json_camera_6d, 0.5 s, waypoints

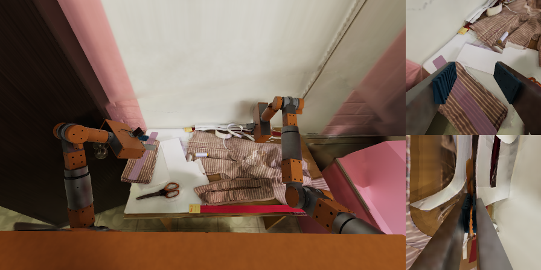R 257 -13 885, -1 34 94, 4 -94 34, 3. L -221 31 713, 52 14 84, 63 60 -49, 52. Base. Camera 699, 0 -64 -77
{"right": {"position": [0.257, -0.013, 0.885], "rotation": [-0.999, -0.042, 0.003, 0.041, -0.938, 0.345], "gripper": 0.003}, "left": {"position": [-0.221, 0.031, 0.713], "rotation": [0.575, -0.787, -0.221, 0.633, 0.600, -0.490], "gripper": 0.052}, "base": [0.000, 0.000, 0.000]}

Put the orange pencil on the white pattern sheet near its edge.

{"right": {"position": [0.271, -0.010, 0.881], "rotation": [-0.991, 0.020, 0.131, 0.027, -0.936, 0.351], "gripper": 0.001}, "left": {"position": [-0.221, 0.031, 0.713], "rotation": [0.575, -0.787, -0.222, 0.632, 0.600, -0.491], "gripper": 0.052}, "base": [0.000, 0.000, 0.000]}
